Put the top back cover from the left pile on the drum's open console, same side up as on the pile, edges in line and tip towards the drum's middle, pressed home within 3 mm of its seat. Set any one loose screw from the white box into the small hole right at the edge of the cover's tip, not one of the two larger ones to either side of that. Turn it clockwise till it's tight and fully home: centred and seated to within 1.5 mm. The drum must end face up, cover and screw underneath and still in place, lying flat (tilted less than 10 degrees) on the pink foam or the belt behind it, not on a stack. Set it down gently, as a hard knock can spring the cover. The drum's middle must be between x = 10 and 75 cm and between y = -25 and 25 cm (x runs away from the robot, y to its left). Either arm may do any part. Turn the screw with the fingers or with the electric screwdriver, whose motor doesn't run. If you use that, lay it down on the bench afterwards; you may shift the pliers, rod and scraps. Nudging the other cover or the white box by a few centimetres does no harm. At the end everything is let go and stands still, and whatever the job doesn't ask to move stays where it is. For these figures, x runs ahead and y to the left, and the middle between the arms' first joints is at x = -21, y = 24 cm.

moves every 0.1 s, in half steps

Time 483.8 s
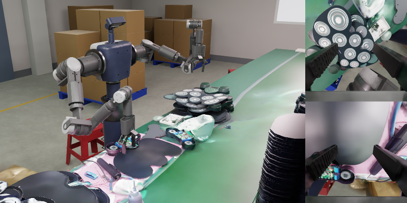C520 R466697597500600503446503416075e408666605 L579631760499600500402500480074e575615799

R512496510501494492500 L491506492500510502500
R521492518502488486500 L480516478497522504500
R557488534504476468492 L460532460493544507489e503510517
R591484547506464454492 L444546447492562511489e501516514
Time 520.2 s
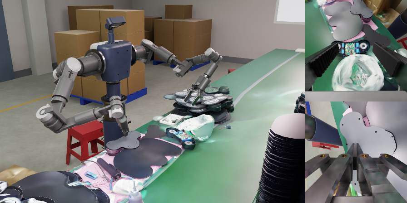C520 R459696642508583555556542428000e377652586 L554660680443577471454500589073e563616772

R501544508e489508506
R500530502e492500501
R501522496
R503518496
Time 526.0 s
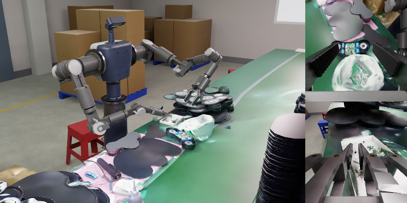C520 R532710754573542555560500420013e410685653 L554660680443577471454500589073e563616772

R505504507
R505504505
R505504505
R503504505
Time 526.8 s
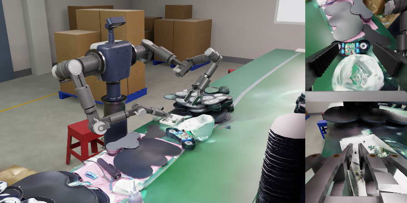C520 R534712755573542554560500420013e411685655 L554660680443577471454500589073e563616772

R500506500
R500506500
R500506500
R500506500
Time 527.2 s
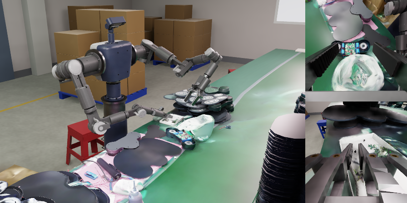C520 R534713755573542554560500420013e411685655 L554660680443577471454500589073e563616772

R500506500
R498506500
R498504500
hold
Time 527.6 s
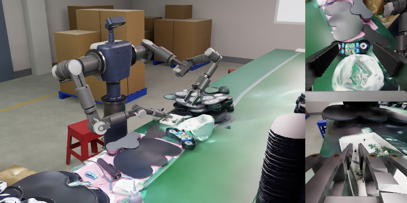C520 R534713755573542554560500420013e410685655 L554660680443577471454500589073e563616772

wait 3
R500500500500502500495
R500500500500502500495
hold
hold
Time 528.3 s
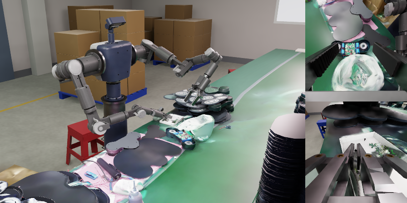C520 R534714755573542554559500420006e410686655 L554660680443577471454500589073e563616772

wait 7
R500500500500500500495
R500500500500500500495
hold
hold
hold
R500500500500500500509
hold
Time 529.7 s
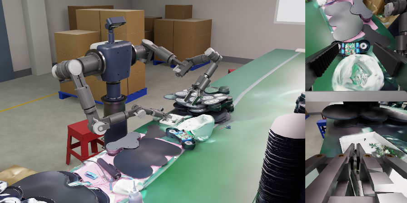C520 R534714755573542554559500420005e410686655 L554660680443577471454500589073e563616772

hold
hold
R500500500500500500514
R500500500500500500506
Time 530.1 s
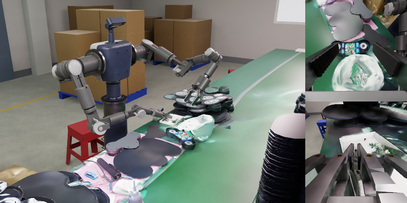C520 R533714755573542554559500420010e410686655 L554660680443577471454500589073e563616772

hold
hold
hold
hold
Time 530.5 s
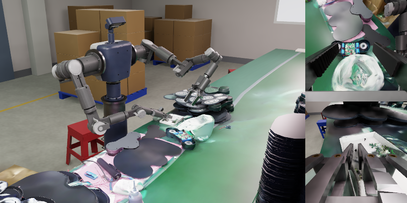C520 R533714755573542554559500420011e410686655 L554660680443577471454500589073e563616772

hold
hold
R502500500
R504502503
R504502503
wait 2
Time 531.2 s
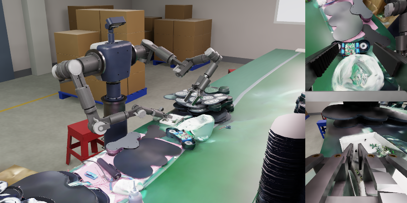C520 R534714756573541554559500419011e410685656 L554660680443577471454500589073e563616772

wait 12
R500500500500500500495
R500500500500500500495
R500500500500500500495
hold
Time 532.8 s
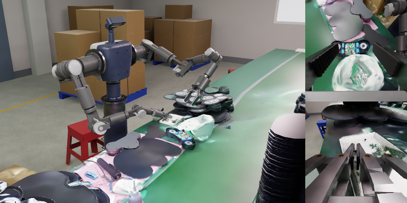C520 R534714756573541554559500419004e410685656 L554660680443577471454500589073e563616772

hold
hold
R500500500500500500509
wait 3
R500492500
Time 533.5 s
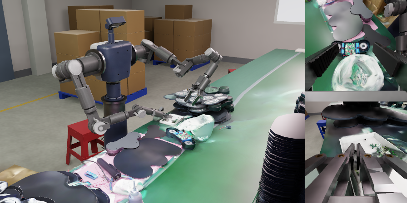C520 R534714756573542554559500419005e410685656 L554660680443577471454500589073e563616772

R498484500
R496474497
R496466497
R498472498
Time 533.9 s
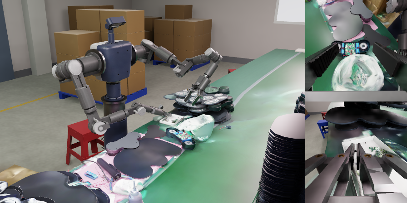C520 R533710756573542554560500420005e410685656 L554660680443577471454500589073e563616772

R498482498
R500492500
hold
hold
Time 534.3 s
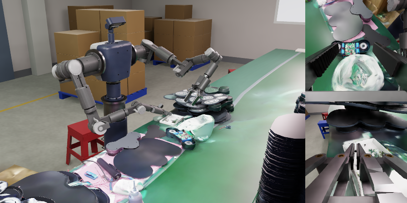C520 R533708756573542554560500420005e411685654 L554660680443577471454500589073e563616772

hold
R499488486500494502500
R497474473499488504500
R495448434495476505500
R492430409491464506500
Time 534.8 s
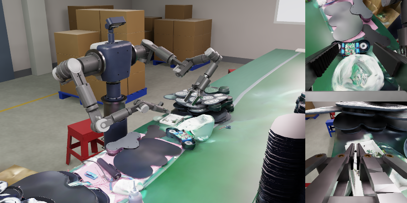C520 R530700749562545564570504429005e418678640 L554660680443577471454500589073e563616772

R495434389478456484500
R491444389472452463500
R481470399468452454500
R482480409468454450500 Le494512497
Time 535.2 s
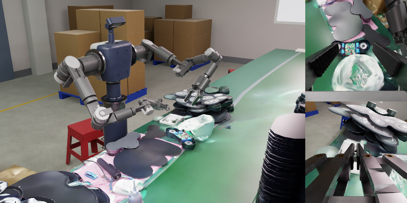C520 R526688730549543576587468462005e424661613 L554660680444577471453500589073e563616772

R478486419471454448500 L489506494500498500500e492522497
R477488423471454444500 L475510483497498504500
R477488423469454444500 L456526474497498506500
R473490422469454446500 L440536463497496508500
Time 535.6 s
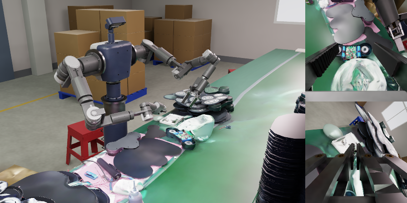C520 R520686716538544582570428506005e418657605 L548663675442575468452500587073e561622771

R467488413464452449500e485480471 L426542458495496507500
R463490402460452452500 L423544456495496507500
R459490389454454459500 L422544458496496509500
R450492379447458468500 L420544457496496509500
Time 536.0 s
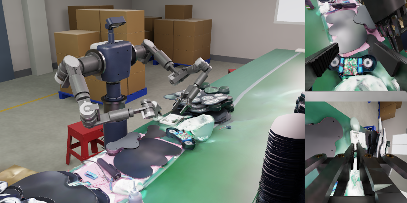C520 R511685695525558577534420549005e416649597 L532671665439570463448501586073e555634769

R445494373444468482500 L421544455495496507500
R441498374443478492500e494420452 L421542455495496507500
R439500373441484500500e497424461 L421542455496496509500e477534494
R440498378442488504500 L423542456496496509500e478528496
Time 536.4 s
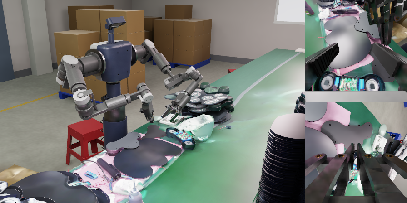C520 R497686670516585550520447583005e415632587 L516679655436564458445501584073e548643767

R440498378440488504500 L428546459497496508500
R438502377440488504500 L424544458497496508500
R449512377448502507500 L426546458497496508500
R456520379454516510500 L430548461497496508500e475518490
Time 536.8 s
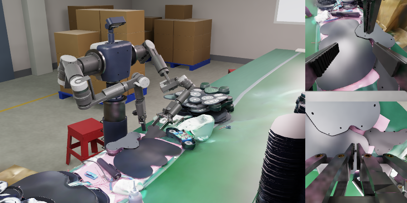C520 R485689644510599513520485597005e415619582 L501688646434559453442501582073e541649764

R455544399470542511500 L441552467497498506500e483508491
R453562419484566509500 L457560476
R459558454493544507500 L469554480
R472544487497514504500 L473544483
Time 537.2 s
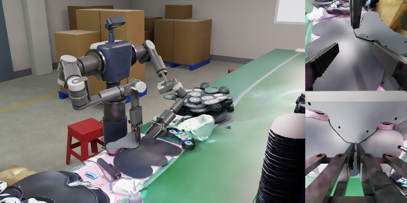C520 R477699630506600499551498586005e410619580 L493699640434558452442501581073e537650762

R483526503 L482530489
R487516504 L489518494e503494496
R493506503 L496508497e510492500
R496502501 L504506503
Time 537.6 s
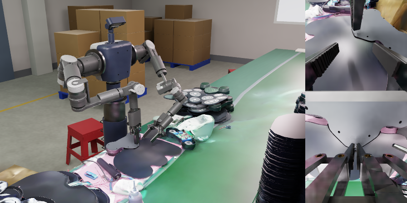C520 R476702630505600498552499586005e409621580 L489703639433558453442500582073e536650760

hold
hold
hold
hold
R500502500
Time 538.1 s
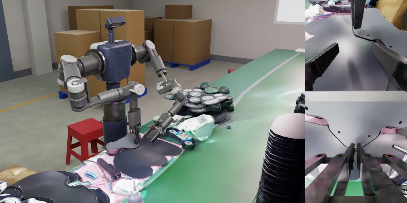C520 R475702630505600498552499586005e409621580 L490703639434558453442500582073e536650760

R500504502
R500506502
R500506502
R500504502e499484496
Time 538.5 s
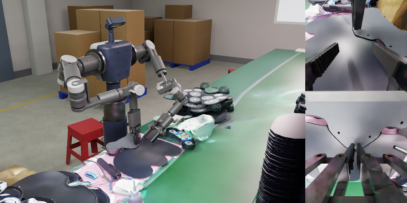C520 R475703630505600498552499585005e409621580 L490703639434558453442500582073e536650760

R500504502e501480496
R500502498
R500504500
R500506500
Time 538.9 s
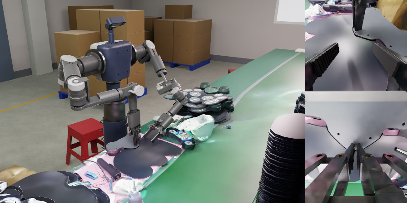C520 R475704630505600498552499586005e409619579 L490703639434558453442500582073e536650760

R500504500
R500504502e501484496
Re501480496
hold
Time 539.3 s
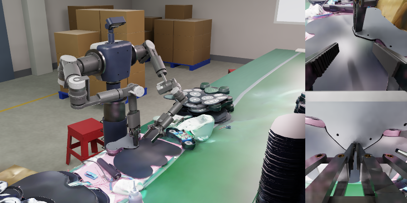C520 R474705631505600498552499586005e409617579 L490703639434558453442500582073e536650760

hold
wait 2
R502500500
R504500501
R506498503
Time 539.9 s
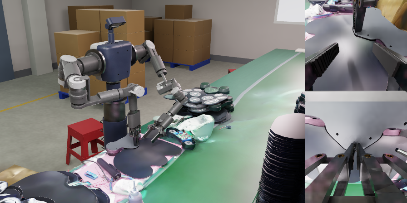C520 R475705631505600498552499586005e409617579 L490703639434558453442500582073e536650760

R504498503
Re500486498
Re498486498
hold
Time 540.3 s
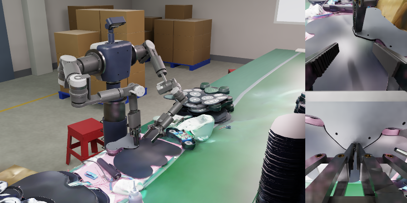C520 R475704631505600498552499586005e410616579 L490703639434558453442500582073e536650760

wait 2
R500502500
R500504500
R500506500
R498506500
R498504500e500486498
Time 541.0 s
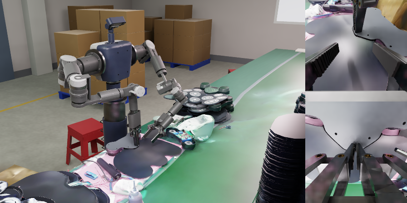C520 R475705631505600498552499586005e410615579 L490703639434558453442500582073e536650760

R500504500506500509500e510486502
R500504498511500518500
R502504500511500516500
R504502501505500507500
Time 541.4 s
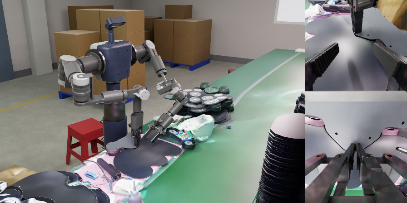C520 R475705631496600504552498585005e413614580 L490703639434558453442500582073e536650760

hold
hold
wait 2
R500502500500500500490
R498504502
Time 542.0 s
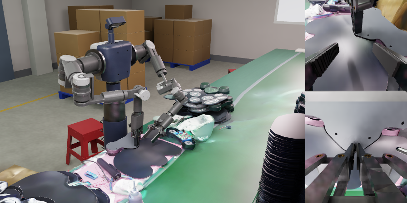C520 R475706631496600505552498585004e413615581 L490703639434558453442500582073e536650760

R498504502500500500514
R498502502500500500509
R498502502500500500507
hold
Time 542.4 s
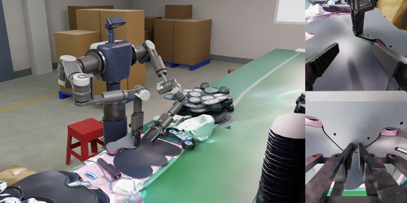C520 R476706632496600505552498585012e413615581 L490703639434558453442500582073e536650760

hold
hold
R500502498502500502500
R503502496
R505502497501500504500
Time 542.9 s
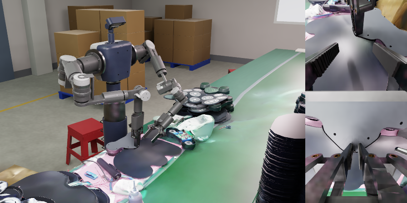C520 R476706632495600506552498585012e414615581 L490703639434558453442500582073e536650760

R504502499503500505500
R506502499
R505502497501500504500
R505502497
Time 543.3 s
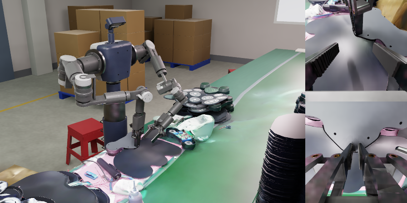C520 R476706631491599508552498585012e415615582 L490703639434558453442500582073e536650760

R507502497502500502500
R505502497504500503500
R500500500500500500500
R500500500
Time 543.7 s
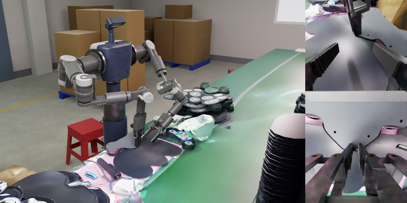C520 R476706631490599508552498585012e416616582 L490703639434558453442500582073e536650760

hold
hold
hold
R502500498502500500500
R503500496
